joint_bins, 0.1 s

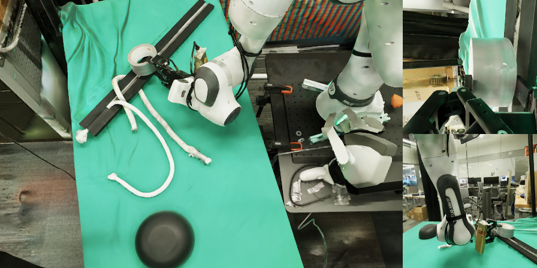R joints 2 30 5 -132 -128 112 71, 627 -87 86, 73 -65 -19, -16 10 -98, 50. Camera 449 525 890, 1 -42 -91, -100 -3 0

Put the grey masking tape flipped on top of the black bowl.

131 120 129 123 130 129 112 32
